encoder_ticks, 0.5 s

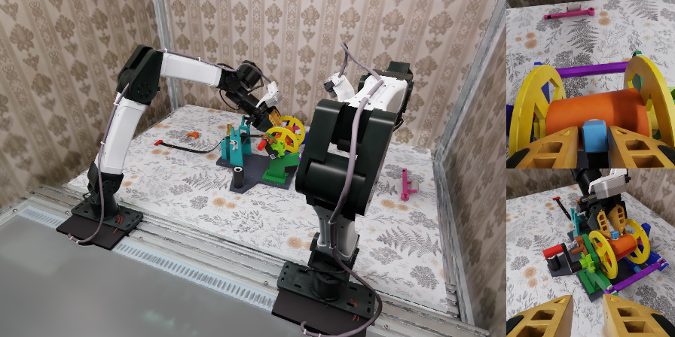R joints -9 65 62 -54 -59 -54, 267 -202 271, 41 79 -45, 89 -46 1, 21. L joints -30 122 101 -32 46 48, 402 -55 162, 2 -83 -56, -100 2 -6, 22. Camera -405 -304 598, 76 31 -58, 38 -92 0
1943,2791,2753,1435,1382,1435,21,1704,3437,3196,1689,2568,2594,22

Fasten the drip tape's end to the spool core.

1943,2791,2753,1435,1382,1435,22,1705,3444,3202,1670,2573,2584,21
